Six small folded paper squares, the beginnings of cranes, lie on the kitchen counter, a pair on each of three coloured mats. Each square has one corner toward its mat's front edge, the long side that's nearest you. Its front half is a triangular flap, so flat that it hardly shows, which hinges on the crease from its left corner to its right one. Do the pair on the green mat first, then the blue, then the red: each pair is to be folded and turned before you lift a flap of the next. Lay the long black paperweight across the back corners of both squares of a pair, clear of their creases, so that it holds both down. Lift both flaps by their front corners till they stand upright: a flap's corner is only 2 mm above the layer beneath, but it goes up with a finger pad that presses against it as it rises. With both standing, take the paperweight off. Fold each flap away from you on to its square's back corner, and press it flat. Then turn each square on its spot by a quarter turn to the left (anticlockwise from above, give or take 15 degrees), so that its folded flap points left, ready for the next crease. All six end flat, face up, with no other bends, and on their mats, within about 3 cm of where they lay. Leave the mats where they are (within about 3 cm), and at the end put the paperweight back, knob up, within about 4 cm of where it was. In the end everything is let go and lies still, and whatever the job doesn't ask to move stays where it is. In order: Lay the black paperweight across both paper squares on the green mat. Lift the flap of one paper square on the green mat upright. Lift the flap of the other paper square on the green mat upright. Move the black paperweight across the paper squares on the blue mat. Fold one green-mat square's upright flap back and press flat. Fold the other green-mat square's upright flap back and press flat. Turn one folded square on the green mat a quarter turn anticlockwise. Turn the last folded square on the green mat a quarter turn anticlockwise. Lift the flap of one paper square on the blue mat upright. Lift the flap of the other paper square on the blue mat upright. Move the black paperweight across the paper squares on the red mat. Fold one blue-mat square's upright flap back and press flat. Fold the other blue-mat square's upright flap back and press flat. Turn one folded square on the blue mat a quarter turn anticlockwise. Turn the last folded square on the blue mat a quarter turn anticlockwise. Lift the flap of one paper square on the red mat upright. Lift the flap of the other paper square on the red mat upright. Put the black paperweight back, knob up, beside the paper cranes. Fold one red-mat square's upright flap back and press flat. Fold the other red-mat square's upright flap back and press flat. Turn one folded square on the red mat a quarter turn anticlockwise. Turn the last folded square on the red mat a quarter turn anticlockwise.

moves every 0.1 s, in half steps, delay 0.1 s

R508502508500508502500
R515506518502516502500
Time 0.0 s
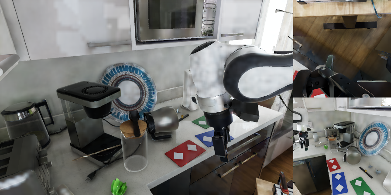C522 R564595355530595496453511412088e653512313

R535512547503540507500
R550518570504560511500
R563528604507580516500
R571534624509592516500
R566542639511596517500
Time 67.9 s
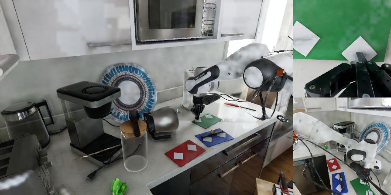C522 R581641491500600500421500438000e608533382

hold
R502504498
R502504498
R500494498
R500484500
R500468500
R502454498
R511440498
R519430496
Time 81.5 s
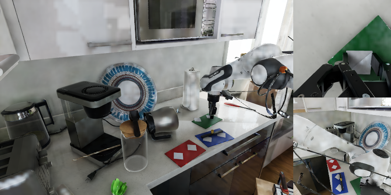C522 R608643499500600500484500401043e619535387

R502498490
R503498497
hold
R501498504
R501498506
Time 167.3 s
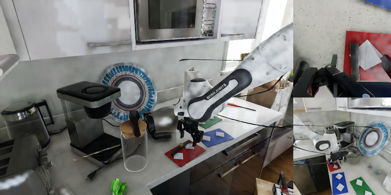C522 R551639427495600507563509423075e617511344

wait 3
R492494510503500503500
R488490516505500505500
R484488519507500506500
R483488521507500506500
R483490521507500506500
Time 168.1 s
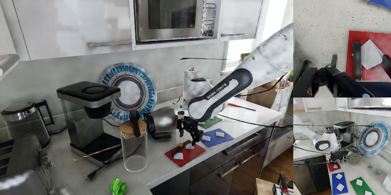C522 R550638428493599509562511423075e617511344

R483492521507500506500
R483492521507500506500
R484494519507500506500
R488496516505500503500
R492500510
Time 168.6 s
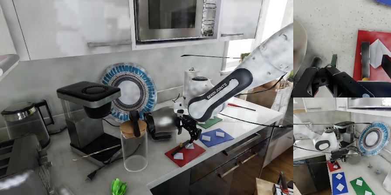C522 R548636431489599513562517423075e617511344

R494502507
R495502505
R497502505
R497502505
R497502505
R497504505
R497504503
R497504503
R499504504
R499504504
R499502504
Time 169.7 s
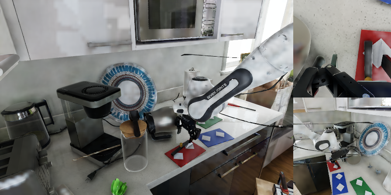C522 R547636431488598514562518424075e617511344

hold
hold
R499498504
R499498504
hold
hold
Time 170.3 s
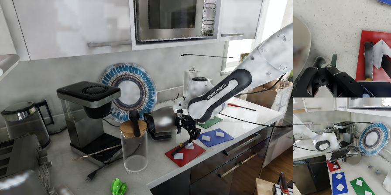C522 R547636432489598514562518424075e617511344

hold
R518498473500502500512
R538496447500502500512
R527496434496502499509
R509492430497502497500
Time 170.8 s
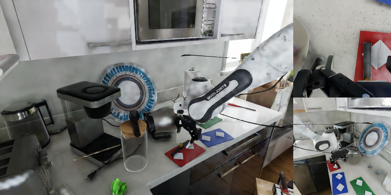C522 R548637430489598514562517424088e617511343

R466490411491506494500
R434494391486508489500
R421512384482508488500
R419526394482508488500
R446534431488506489500
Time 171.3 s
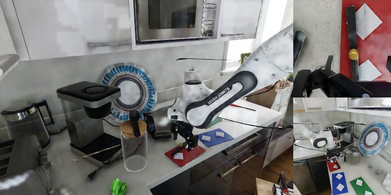C522 R539637414493599508561511421088e616510340

R470540461490504492500
R490534488493504494500
R498526500495504495500
R500514502
R500506502
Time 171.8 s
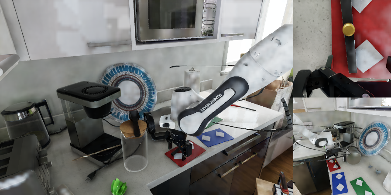C522 R533644408497600504560505420088e611512343

hold
hold
R504498499
R504498499
R504498499
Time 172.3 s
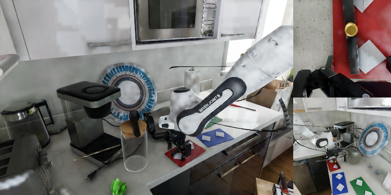C522 R533644408497600504559505419088e610512344

R504498499
R505498497
R503498497
R501498496
R500496498
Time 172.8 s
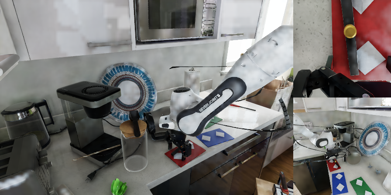C522 R533644408498600503559504419088e610512344

hold
hold
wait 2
R500498498500500500491
R500498498500500500491
R498492502502500502494
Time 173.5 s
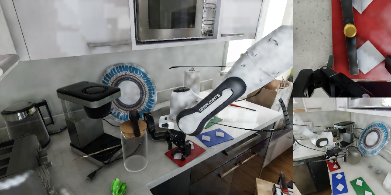C522 R533644408498600503559504419082e610512344

R497488503
R495482505503500505500
R492478507505500505500
R495482505503500505500
R495488503
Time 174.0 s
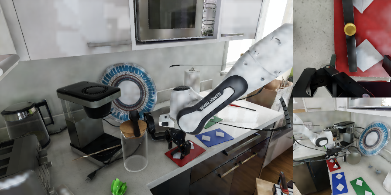C522 R532642409497600504559505419079e611512343

R498494502
hold
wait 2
R500502500502500502510
R500506500502500502510
R504512501500500500506
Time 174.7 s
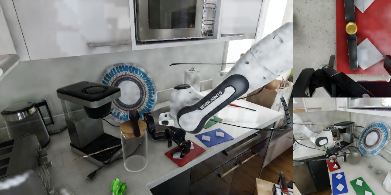C522 R532641409496600505559506419085e612512343

R510518502498500498500
R510518502
R508518502
R506516501
R504514499
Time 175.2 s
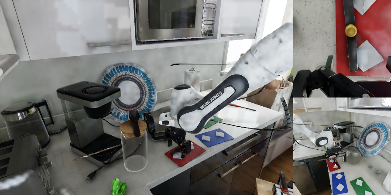C522 R533641409497600505558506419088e612512343

R504514499
R504512499
R504512501
R502508500
R502504502
hold
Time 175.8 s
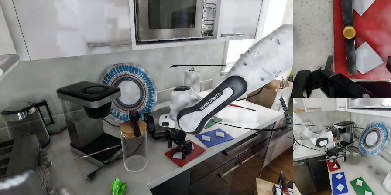C522 R533643409498600504558504419088e611512344

hold
hold
hold
hold
hold
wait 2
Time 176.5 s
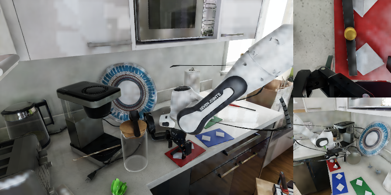C522 R533643409497600504558505419088e611512344

hold
R498500498500500500487
R498500498500500500487
R498492502502500502490
R495482505
R494476507503500505500
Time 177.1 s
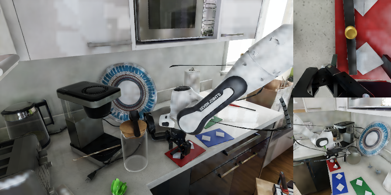C522 R533643410497600504559505419075e611512344

R492470508505500505500
R492474507
R495482503
R500488500
R500492498
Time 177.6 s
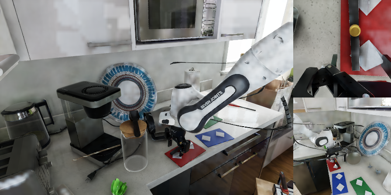C522 R532640411495600507559508419075e612512343

R500494498
R500494498
R502494498
R502496498
R502498498
R503500497
R503500497
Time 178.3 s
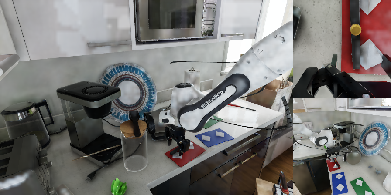C522 R532639411494600507559509420075e613511342

R503502497
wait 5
R494492507502502502500
R490486516505502507500
R487484520505502507500
R485486523506502510500
R485490523506502510500
R483494523506502510500
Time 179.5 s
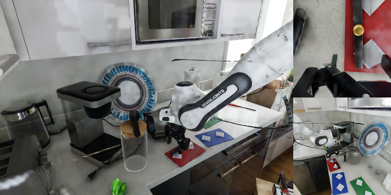C522 R531637413492599509558512419075e613511341

R485496521505502507500
R488498516503502507500
R491500512
R492502510
R492502508
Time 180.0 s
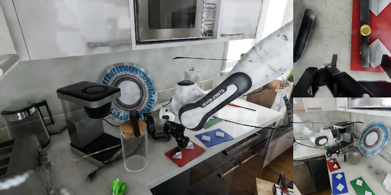C522 R530636415489599511557515419075e614511342

R492502507
R494504507
R497504505
R497506503
R499506504
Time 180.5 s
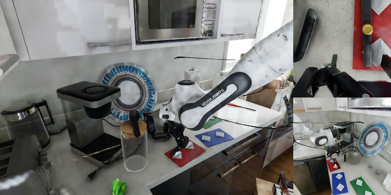C522 R529635415488599512556517419075e613511342

R498506502
R498504502
hold
hold
hold
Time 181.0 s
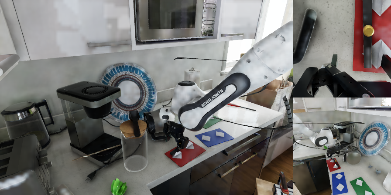C522 R529636416488599512556517419075e613511342

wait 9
R505500495
R508500490
R517500496497500495500
R529500500493500492500
R552504513487498485500
R570506528480496479500
R567508531480496479500
R555510530483498482500
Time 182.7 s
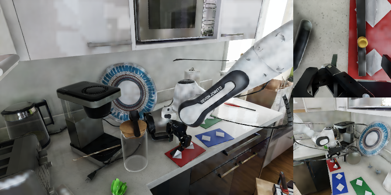C522 R535637417494600506558508419075e613512343

R531512519488498489500
R513510507493498492500
R506504499495498495500
R505500497
R505498495
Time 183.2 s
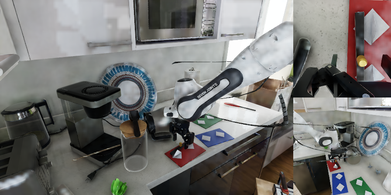C522 R540638421499600501559502419075e612512346

R505498497
R505498497
hold
hold
hold
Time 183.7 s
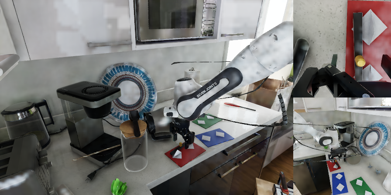C522 R541638420500600500559500420075e612513346

hold
R500500500500490500460
R500500500500482500460
R500500500500484500460
R500500500500490500460
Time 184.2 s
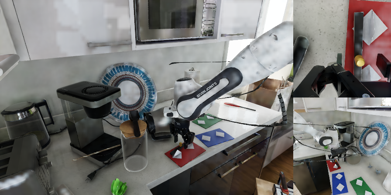C522 R541638420500600499563499423056e612513346

R500500500500494500460
R500500500500498500460
R500500500500500500469
R500500500500500500478
R500488502502500500484
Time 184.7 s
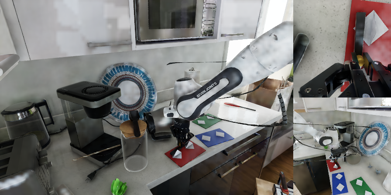C522 R541638420500600499566499425016e612512346

R499474504502500500484
R496444509502500500484
R493414513
R505408513
R520414513
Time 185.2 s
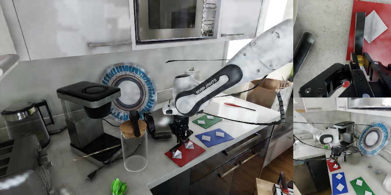C522 R539633421501600499566499425016e613512346

R567440523
R605464533502498500490
R637480555
R655490567502496500490
R644492581
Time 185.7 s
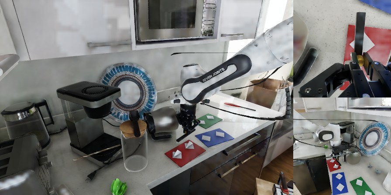C522 R552625429501600499567499426016e618511343

R626492589502496502490
R592492602
R562492618502496500490
R523494640
R496500657500496500490
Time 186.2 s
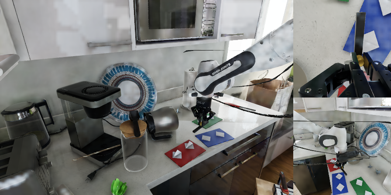C522 R574623447500600500569500427016e620512348

R463504676
R442506692
R420508699
R405510702
R412526669
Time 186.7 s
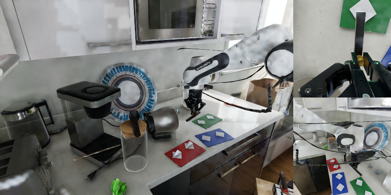C522 R568623476501600500570499428016e610522367

R422536643
R445548603
R470564563
R486558536
R493544523501502506490
